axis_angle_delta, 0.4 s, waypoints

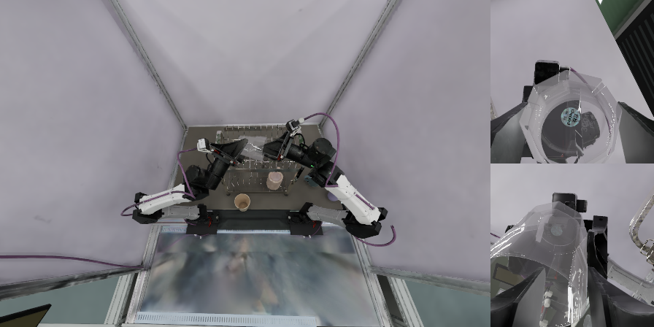R 148 -22 519, 37 91 19, 43 2 -90, 36. L 155 32 540, 76 -51 40, -40 12 91, 73. Camera -165 14 960, 50 3 -87, 1 -100 -3

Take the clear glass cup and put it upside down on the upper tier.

right position: -0.5 -1.0 -1.5; rotation: -0.70 0.66 0.28 3.6; gripper: 3.6
left position: 0.1 0.1 -0.1; rotation: 0.77 -0.46 0.45 1.2; gripper: 3.2
